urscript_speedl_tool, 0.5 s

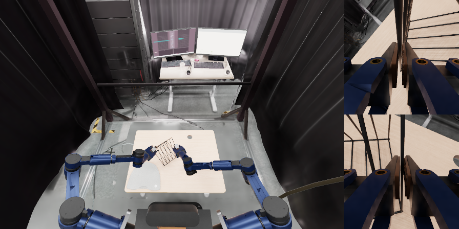R -3 1187 686, -25 66 71, 90 -11 42, 4. L -172 1163 664, 23 64 73, 65 45 -61, 4. Camera 1304, -2 75 67, 100 2 0

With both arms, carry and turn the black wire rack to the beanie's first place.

speedl(in_tool([-0.034, 0.001, -0.039, -0.10, -0.01, 0.09]), a=5) # right
rq_move(255) # right
speedl(in_tool([0.007, 0.028, -0.014, -0.09, 0.06, 0.08]), a=5) # left
rq_move(255) # left
